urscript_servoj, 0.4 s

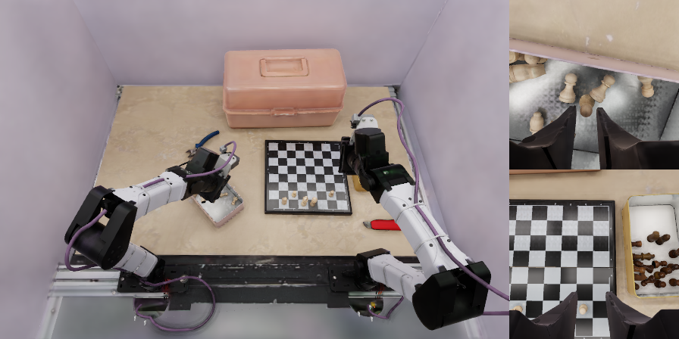R joints 13 60 50 -30 11 8, 302 -259 180, 76 -1 -65, -1 -100 1, 28. L joints -31 85 43 -18 2 7, 266 140 36, 39 -30 -87, -61 -79 -1, 21. Camera -162 13 956, 49 0 -87, -1 -100 0
servoj([0.2347, 1.0511, 0.8642, -0.5175, 0.1898, 0.1474]) # right
rq_move(176) # right
servoj([-0.5363, 1.4842, 0.7529, -0.3101, 0.0414, 0.1151]) # left
rq_move(196) # left

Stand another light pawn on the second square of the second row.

rq_move(173) # right
servoj([-0.5319, 1.4886, 0.7536, -0.2999, 0.0483, 0.1153]) # left
rq_move(198) # left
